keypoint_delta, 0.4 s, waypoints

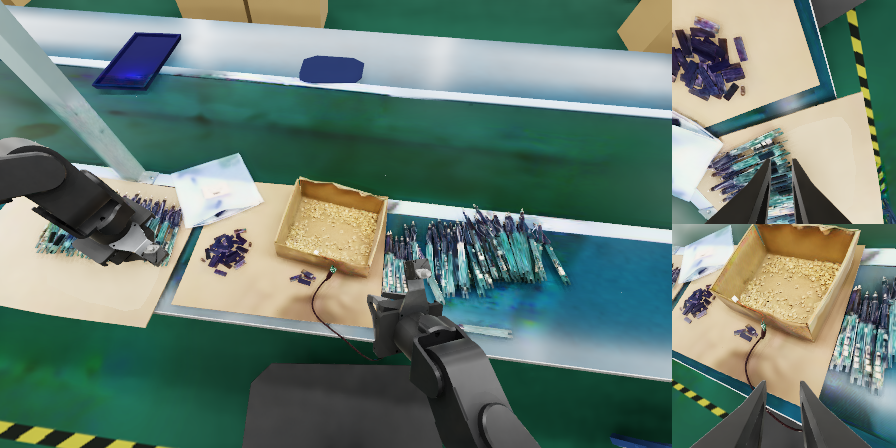R 73 490 133, -36 67 65, 93 28 23, 26. L -342 495 221, 0 100 0, -49 0 -87, 16. Base. Camera 620, 0 87 49, 100 0 0

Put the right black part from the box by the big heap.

done
